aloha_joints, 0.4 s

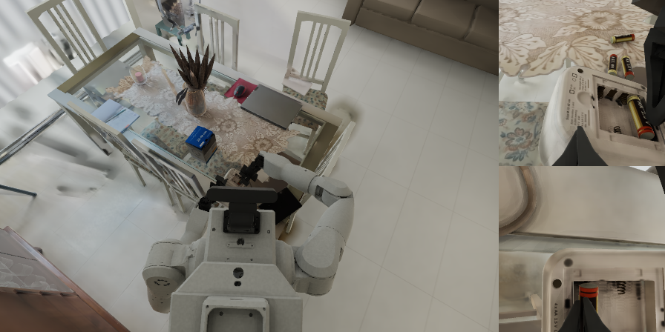R joints -58 -31 89 78 5 28 55, 523 28 55, -28 52 -81, 44 82 37, 3. L joints -17 14 -11 -106 5 17 13, 516 113 79, 84 -43 -34, -46 -89 0, 0. Camera -101 -11 1387, 48 0 -88, 3 -100 2
[-0.292, 0.241, -0.194, -1.856, 0.083, 0.292, 0.234, 0.00, -1.006, -0.536, 1.552, 1.353, 0.080, 0.495, 0.968, 0.03]

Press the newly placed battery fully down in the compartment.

[-0.292, 0.238, -0.197, -1.850, 0.077, 0.321, 0.224, 0.00, -0.988, -0.520, 1.559, 1.341, 0.096, 0.483, 0.950, 0.04]
